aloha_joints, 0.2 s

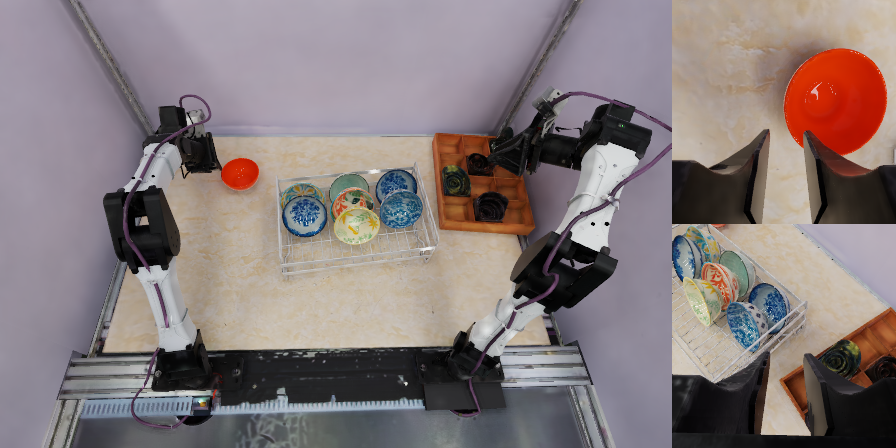R joints -32 104 117 -83 -70 -68, 383 -364 338, 59 74 -32, 78 -63 -2, 30. L joints 7 125 106 -34 13 -3, 543 325 103, 61 -16 -78, 2 -98 21, 26. Camera -137 7 924, 51 -3 -86, -3 -100 2
[0.114, 2.180, 1.852, -0.586, 0.225, -0.057, 0.28, -0.559, 1.811, 2.047, -1.452, -1.229, -1.189, 0.33]

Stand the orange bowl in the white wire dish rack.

[0.120, 2.202, 1.862, -0.556, 0.255, -0.063, 0.28, -0.559, 1.811, 2.047, -1.452, -1.229, -1.189, 0.33]
